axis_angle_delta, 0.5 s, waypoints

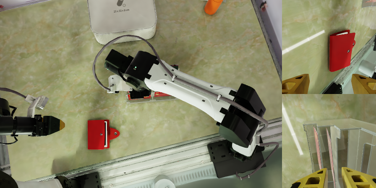R 289 -8 90, 3 4 -100, 99 -15 3, 15. L 222 293 86, -15 -70 -70, -13 -68 72, 50. Camera 144 17 808, 16 -4 -99, -23 -97 0

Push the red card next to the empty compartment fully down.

right position: -0.2 -0.4 -1.4; rotation: -0.90 0.04 0.44 1.1; gripper: 1.3
left position: 0.0 0.0 0.0; gripper: 5.0
